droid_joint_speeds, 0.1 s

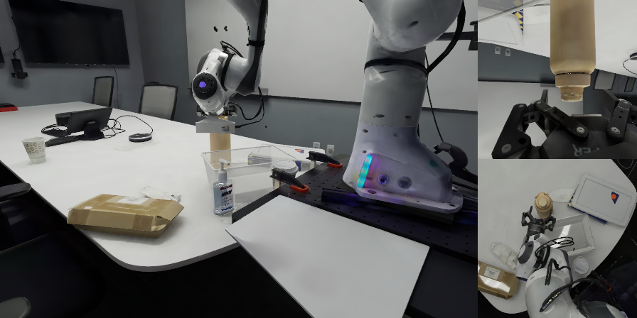R joints 22 32 -20 -125 -109 133 157, 622 -125 248, 56 -73 -40, 79 61 -1, 88. Camera -113 623 431, 61 -72 -33, -76 -64 0

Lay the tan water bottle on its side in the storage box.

[-0.22, 0.20, 0.06, 0.25, -0.12, 0.08, 0.01, 0.00]
